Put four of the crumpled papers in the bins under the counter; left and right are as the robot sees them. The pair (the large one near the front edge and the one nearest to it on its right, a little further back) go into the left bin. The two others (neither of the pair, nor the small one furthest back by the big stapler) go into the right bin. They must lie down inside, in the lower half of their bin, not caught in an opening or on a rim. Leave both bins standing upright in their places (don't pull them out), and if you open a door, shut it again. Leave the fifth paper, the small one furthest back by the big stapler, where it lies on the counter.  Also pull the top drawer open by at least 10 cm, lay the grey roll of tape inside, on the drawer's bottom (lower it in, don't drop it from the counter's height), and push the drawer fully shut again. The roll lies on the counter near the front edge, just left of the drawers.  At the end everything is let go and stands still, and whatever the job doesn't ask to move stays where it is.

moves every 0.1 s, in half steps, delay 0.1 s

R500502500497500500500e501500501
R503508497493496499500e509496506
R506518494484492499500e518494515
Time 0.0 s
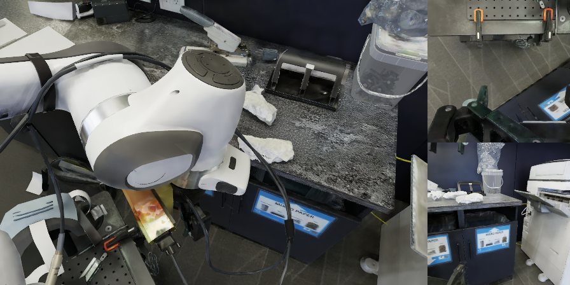C555 R482634296479597492446496584088e394545244

R510528493473486496500e531490525
R517540491462478493500e544486538
R523548494452472492500e558484549
R531552500446466489500e570484560
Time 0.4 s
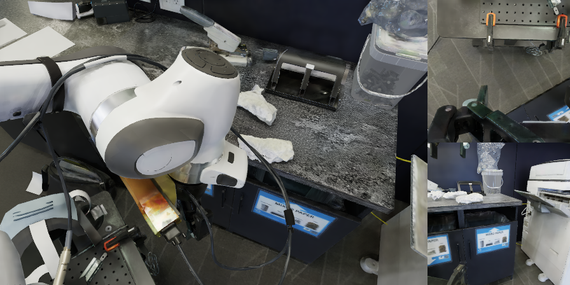C555 R483638295481596478440506580088e397544247

R541554510441460486500e581486572
R550556524439454482500e590488583
R557556542439446479500e597494593
R558560563440438478500e601502603
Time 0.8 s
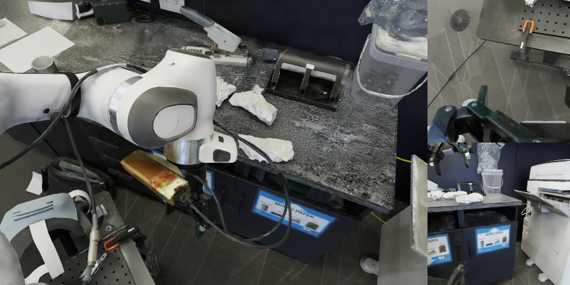C555 R486646294495586449426531560088e407542256

R559564589443430478500e603510610
R550572617448422476500e604520617
R538582647456416476500e603532621
R518594675465410479500e597542624
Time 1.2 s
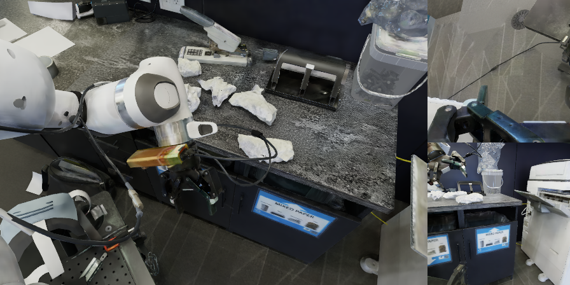C555 R493656305528566430416552516088e419543270

R491606699474406480500e591552627
R460618719483404486500e584562625
R424628734493402490500e577572624
R436596670499432496500e557558590
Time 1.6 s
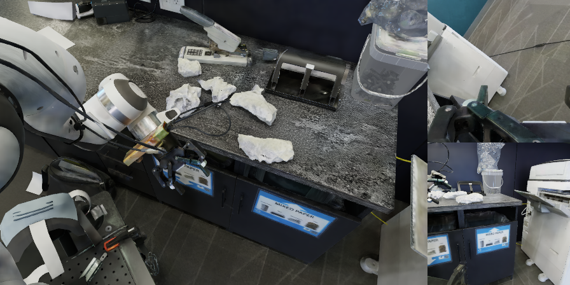C555 R490670332566551445427559467088e430549287

R409600672506434500500e551562587
R378600680511428506500e544570586
R329608705518418510500e542580594
R357584651516442510500e532564573
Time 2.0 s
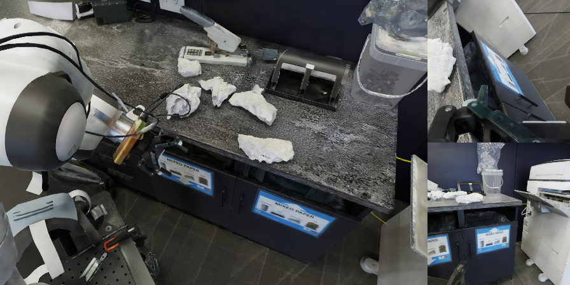C555 R475685359583551477446560441088e437558300

R328584645518442515500e527572575
R307576644523442520500e526578573
R263572651530434527500e523588576
R317556609523454522500e517570559
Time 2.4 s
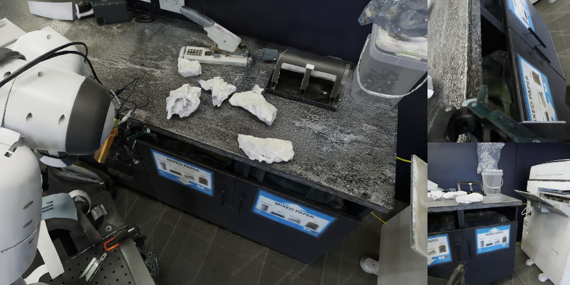C555 R447697381581558511464563431088e440567310

R304546596524458527500e513572558
R298534590526458528500e512574554
R270522591531456534500e509580554
R263512578530458535500e503582554
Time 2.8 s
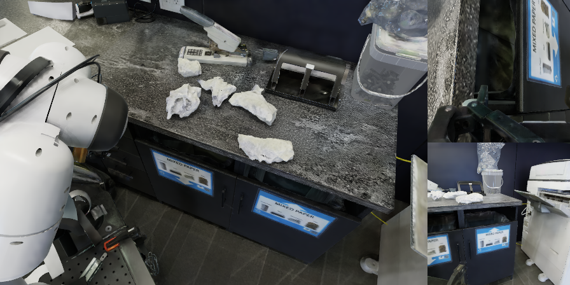C555 R416703395566564538474568431088e441577318

R277502564529464537500e500578548
R309494551523472534500e502570541
R346490542519478530500e502560533
R384488532516486524500e502548524
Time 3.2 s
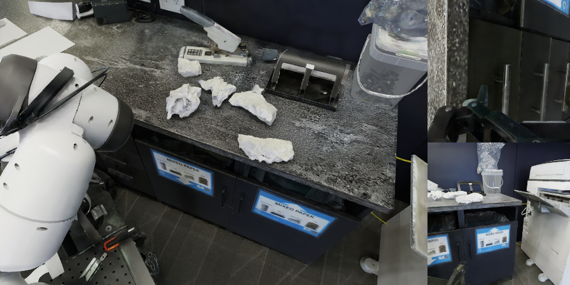C555 R381702404544567560476573436088e441587325

R424492526511492517500e502534516
R456496519509496511500e501522510
R479496516506498506500
R487496513
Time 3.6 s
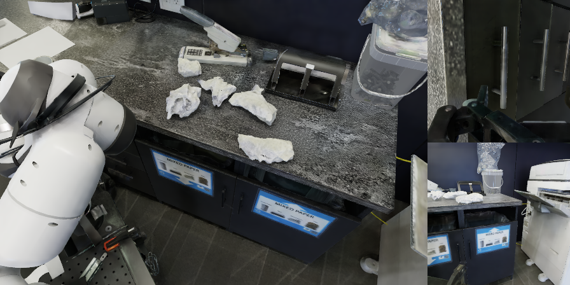C555 R372702405537568564474573437088e441591327

R492494511
R492492511
R493492513
R493494510
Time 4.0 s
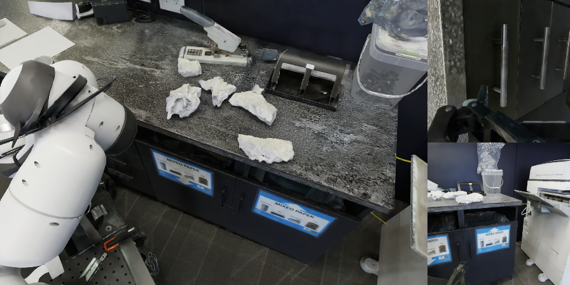C555 R372702406537567564474574438088e441592327

R494498506
R496500501
hold
hold
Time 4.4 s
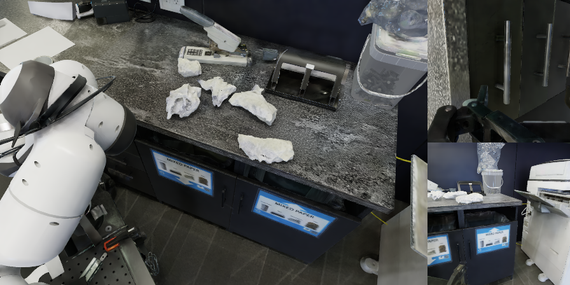C555 R371701407536567565473574439088e441592327

hold
hold
R510512515506500497460
R517524528514500494460
R527544546523500489460
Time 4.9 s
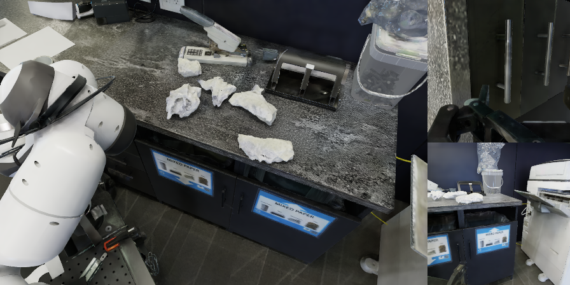C555 R371701408536566566474575440080e441592328

R533560558528502486463
R529554551524502487473
R527550552521502490483
R527544555518502490492
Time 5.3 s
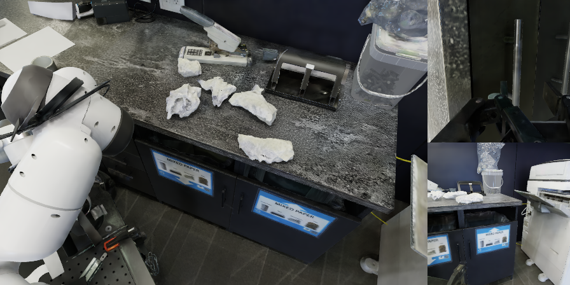C555 R375709415539555574478584449042e437597331

R531538556514504491500
R531538556510504493500
R526534548507504496500
R523530542
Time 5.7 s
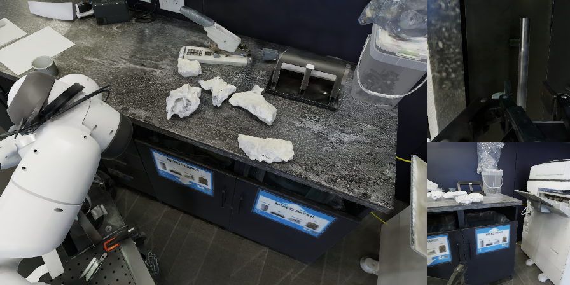C555 R379714423541548578481588456038e435603333

R514522525501502499463
R507516516500500500463
R501512507499498499465
R500508503499498499475
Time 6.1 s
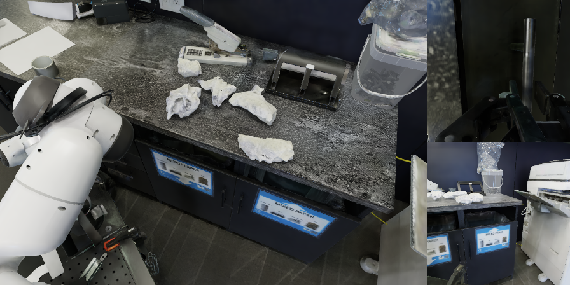C555 R382716427542547578480588458021e435606334

R500506503499498499485
R501504504499498499488
R501504504499498499488
R501504504499498499488
R501504504
R501504504
R501504504
R501504504
R493504487493498501490
R486504469487498504490
R473506442477498509490
R461506414468498513490
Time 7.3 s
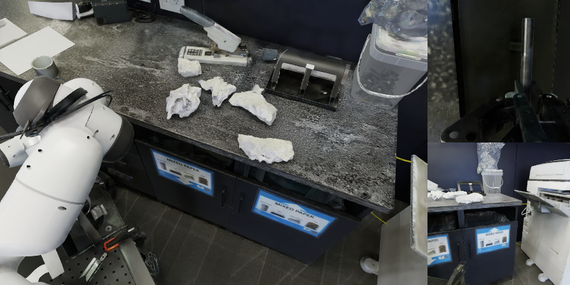C555 R382717427542547577480588457013e435606334

R450508389461498517490
R444508372456496519490
R451508387463494517490
R450508386462494519490
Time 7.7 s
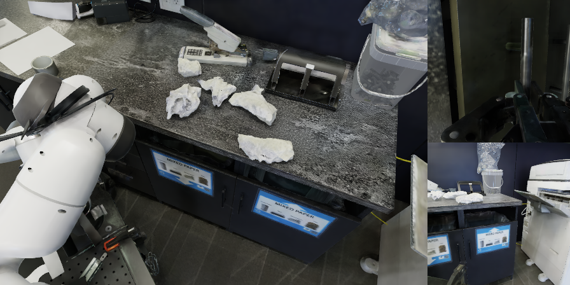C555 R378717418541559570475581446013e437604333

R450510386461494520490
R457510398463496517490
R457510401463496517490
R460512404466496517490
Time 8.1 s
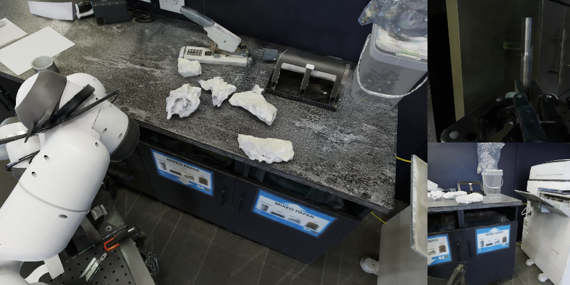C555 R373717408537570561471571436013e440601331

R461512408468496516490
R467512420472496514490
R468512424475496514490
R471512429476496513490
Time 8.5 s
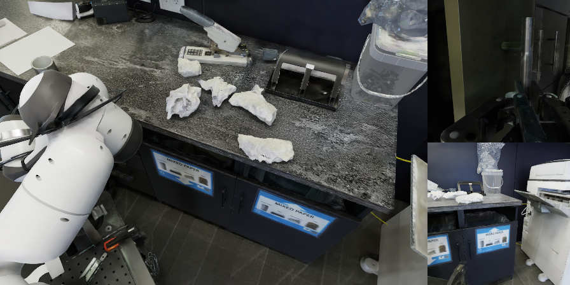C555 R370717401533577554468564430013e442600330

R473512434477496511490
R474512435477496511490
R474512438477496511490
R474514438477496511490
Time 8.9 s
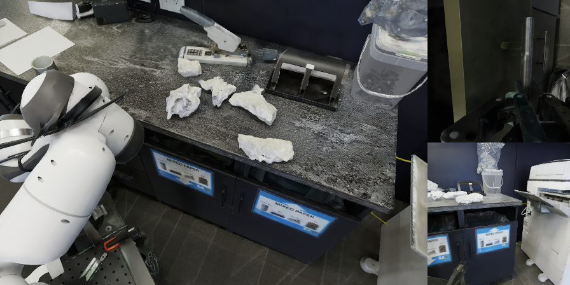C555 R369717397532580551467559427013e443600330

R474514438477496511490
R476514439480498511490
R478514445482498510490
R480514449483498509490
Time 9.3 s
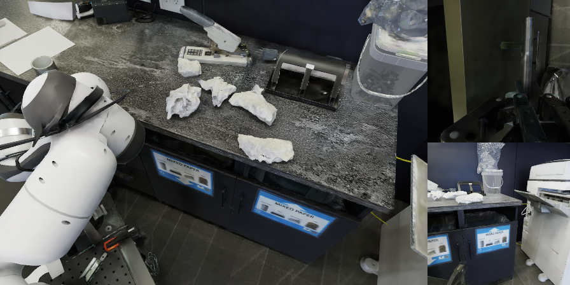C555 R368717395530582548466556425013e444600329

R481514453486498509490
R483514455486496509490
R483514455486496509490
R483514455486496509490
R483514455486496509490
R483514455486498509490
R483514455486498509490
R483514455486498509490
R483514455486498509490
R483514455486498509490
R483514455486498509490
R500500500500500500490
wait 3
R499502496499500501490
R496504490496500501490
R494504486494498503490
R493506482493498504490
R491508477492498506490
R490510473489498506490
R487512468487498507490
R486512463486496509490
R486512463486496509490
R486512463486496509490
R486512463486498509490
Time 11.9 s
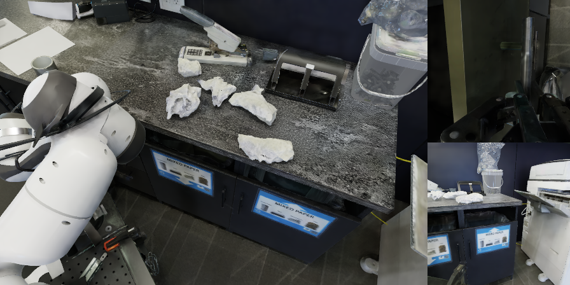C555 R367717395530583547466556424013e444600329

R486512463486498509490
R486512463487498507490
R487512465487498507490
R488512466489498506490
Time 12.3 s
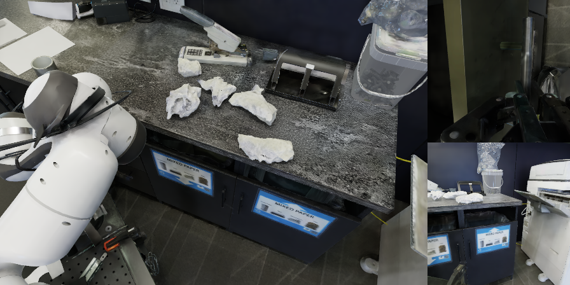C555 R367717394529584546466554423013e445600329

R487512468489498506490
R487512468490498504490
R487512468490498504490
R487512468490498504490
R487512468490498504490
R487512468490498504490
R487512468490498504490
R487512468490498504490
R487512468490498504490
R487512468490498504514
R487512468490498504508
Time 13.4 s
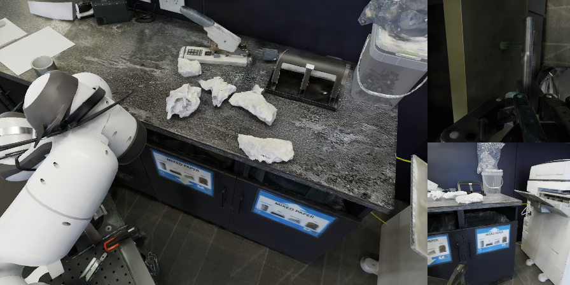C555 R367717394529584546466554423013e445600329

R487512468490498504508
R491508475493498504500
R493508476493498504500
R496508479494498503500
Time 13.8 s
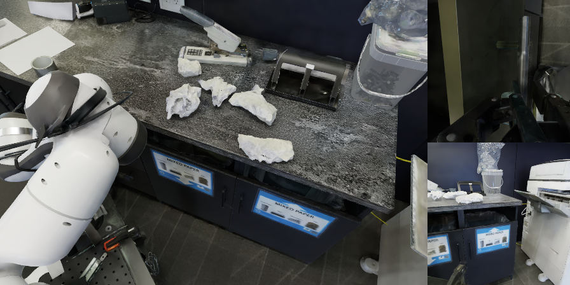C555 R366717393528585545465552422021e445600329

R496508479494498503500
R496508482494500503500
R497508483
R497508486
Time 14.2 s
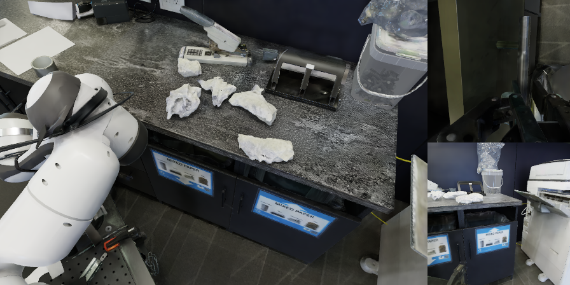C555 R366717392527586544465551422021e446600329

R498508484
R497508483
R497508480
R496508479
R496508479
R497508480
R497508483
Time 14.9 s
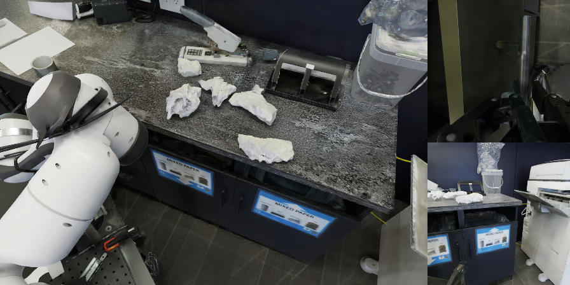C555 R365717391526586544465551421021e446600329

R498508484
R498508484
R500508486
R500508489
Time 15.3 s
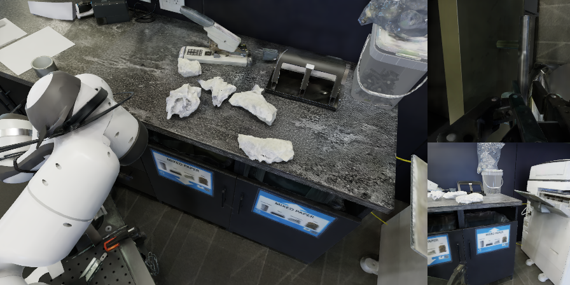C555 R365717390526586544465551421021e446600329

R501508490
R503508491
R503508491
R503508491
R503508491
R503508491
R503508491
R504508493
R503508494
R503508494
R503508494
R503508494499502499510
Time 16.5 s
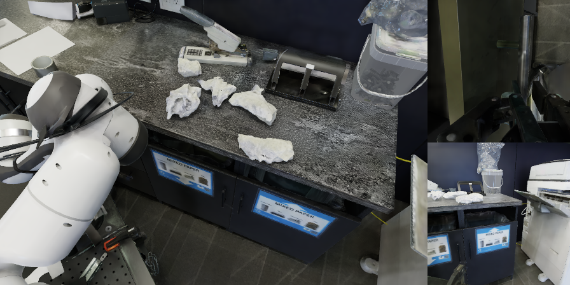C555 R365718390526586543466550421021e446600329

R503508494499502499510
R504506496499500499508
R507500501
R507500501
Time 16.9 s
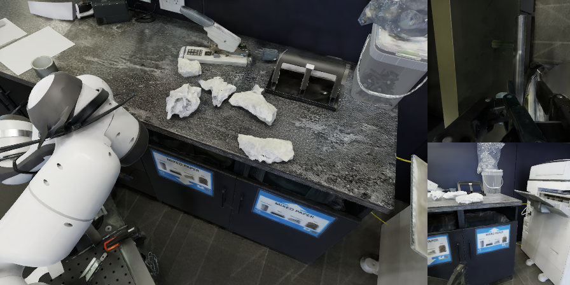C555 R364718389525587542465549420031e446600329

R507500501
R507500501
R507500501
R507500501
R507500501
R504480496
R500458492
R499424487500504500530
R497392489500506500530
R507382504500512503527
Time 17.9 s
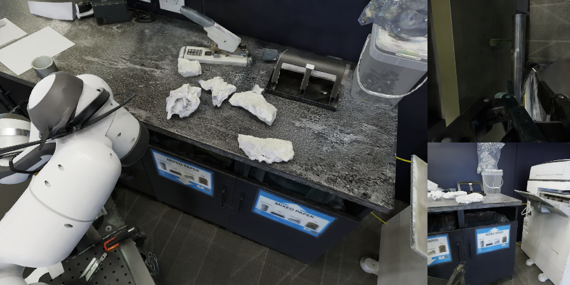C555 R362716386524589539462546419038e447599328

R526386525501518504518
R540396542499528507509
R544404552496534510500
R543406562496540513500
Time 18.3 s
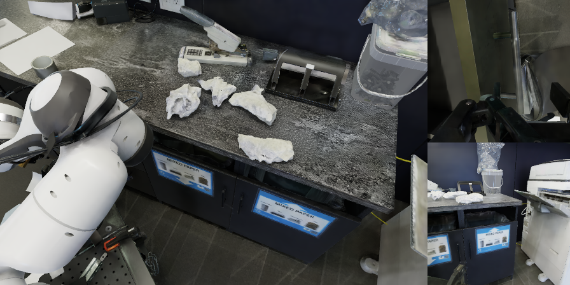C555 R361702386519593531448536422061e452596324

R539406569496542516500
R533400583503546517500
R529396593509548517500
R525392609518548515500
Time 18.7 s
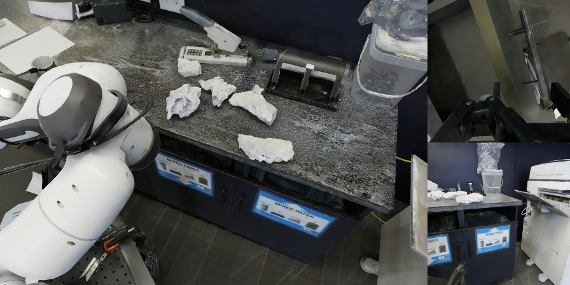C555 R364692393514596525432528432061e455594321

R521390619524546513500
R515390627528546511500
R508392634531548511500
R499406632530544510500
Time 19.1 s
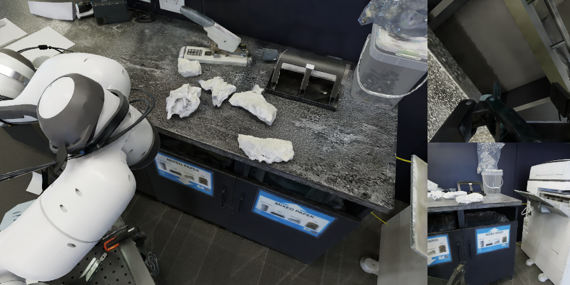C555 R365679408510595530416525451061e455593321

R490418627526540508500
R487426622524536507500
R481436622521534507500
R480446620520534508500
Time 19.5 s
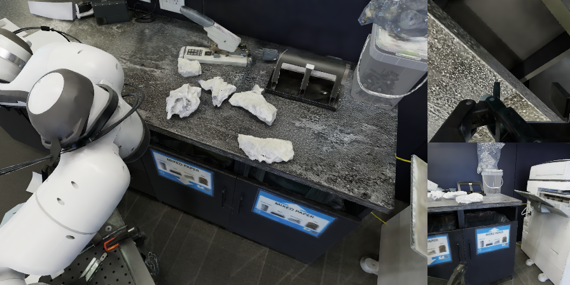C555 R361668423508592537406520471061e449594325

R478454622518534507500
R488464598516526504500
R485468598514526506500
R481466602514528506500
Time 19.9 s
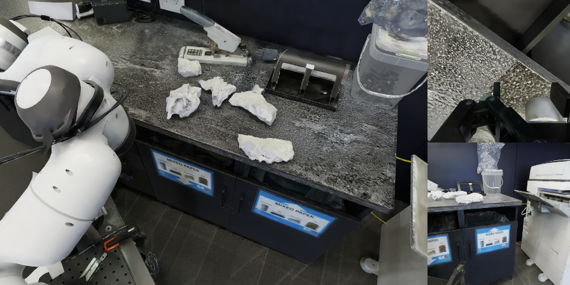C555 R356666434507592539403515483061e442596329

R475464613514532508500
R484466593513524504500
R482466595513524504500
R485466592513526504500
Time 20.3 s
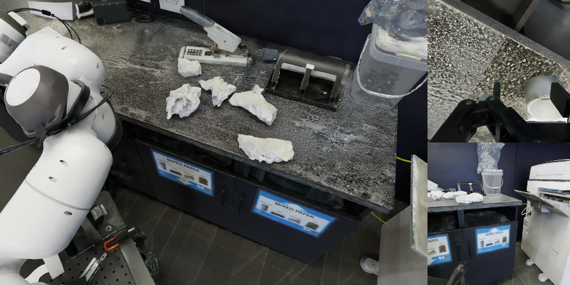C555 R350664444505591541400508495061e433600333

R488464595513526504500
R489466588513524504500
R496468572511520500500
R500468565511518500500
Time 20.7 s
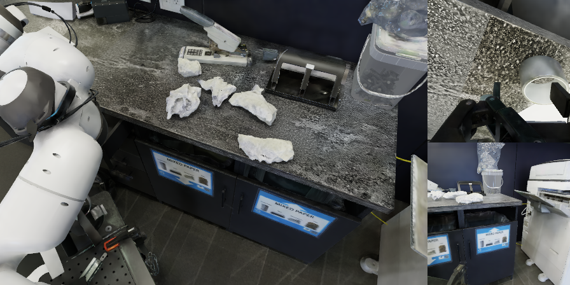C555 R346663453504591542400502504061e425603336

R506468559510516499500
R507468555510514499500
R509470551510514496500
R510470547510512496500
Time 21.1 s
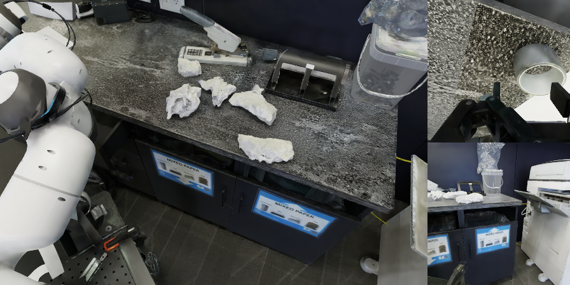C555 R344662457503591542400499508061e419605337

R510470547510512496500
R512470545510512496500
R513470544510512496500
R516472538508510494500
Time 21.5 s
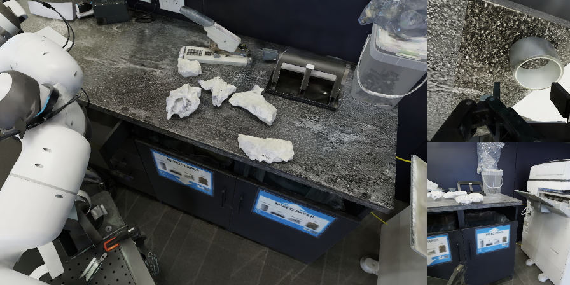C555 R343662460502590543401498511061e416606337

R517474531510508493500
R520474528508508491500
R523474525508506491500
R523472525508508491500
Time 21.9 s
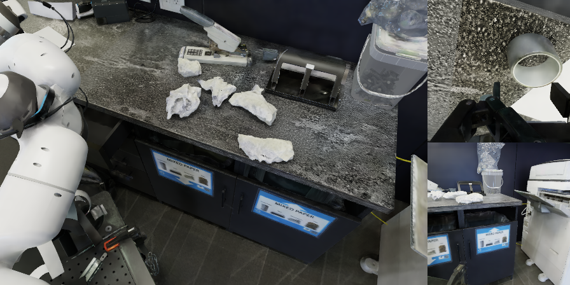C555 R342662461502590543401497512061e414607338

R523472522508506491500
R519476518507506493500
R513482510504504493500
R510486504503504494500
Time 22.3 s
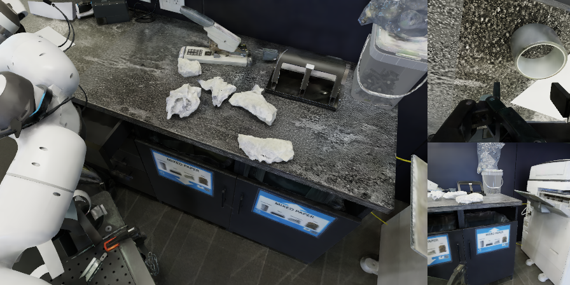C555 R344660464504589545401498514061e413607338

R508490500
R507494496
R506498494
R504502493
